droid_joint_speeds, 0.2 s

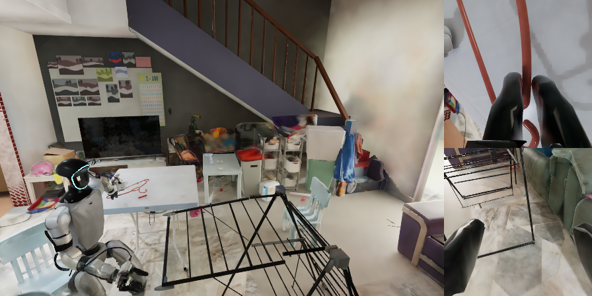R joints -13 -7 -7 18 7 9 10, 389 -168 15, 95 10 -31, 7 -99 -10, 72. L joints 93 42 37 -18 -64 28 17, -129 443 66, -9 63 -77, 55 -62 -57, 7. Camera 880 -881 907, -15 94 -31, 99 16 0

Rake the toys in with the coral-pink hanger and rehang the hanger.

[0.00, 0.00, 0.00, 0.00, 0.00, 0.00, 0.00, 0.00, -0.39, 0.59, 0.17, 1.09, -0.32, 0.37, -0.36, 1.00]
